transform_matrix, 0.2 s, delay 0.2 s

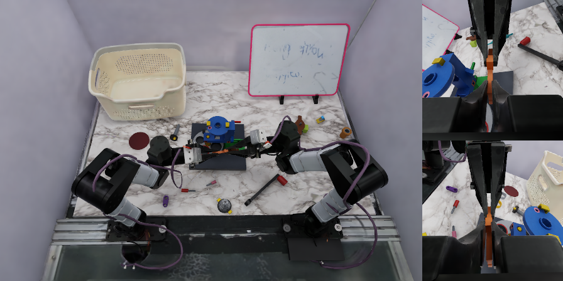R 231 -16 162, -11 99 0, 94 10 33, 10. L 232 29 146, 12 -99 0, -94 -11 -33, 8. Camera -168 55 940, 49 -1 -87, -1 -100 1
right matrix: -0.330 0.938 -0.105 0.231 -0.034 0.100 0.994 -0.016 0.943 0.332 -0.001 0.162; gripper: 0.010
left matrix: -0.332 -0.936 0.120 0.232 -0.038 -0.113 -0.993 0.029 0.942 -0.334 0.002 0.146; gripper: 0.008

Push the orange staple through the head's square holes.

right matrix: -0.336 0.936 -0.105 0.231 -0.037 0.099 0.994 -0.016 0.941 0.338 0.001 0.164; gripper: 0.000
left matrix: -0.333 -0.935 0.119 0.232 -0.037 -0.113 -0.993 0.037 0.942 -0.335 0.003 0.146; gripper: 0.019
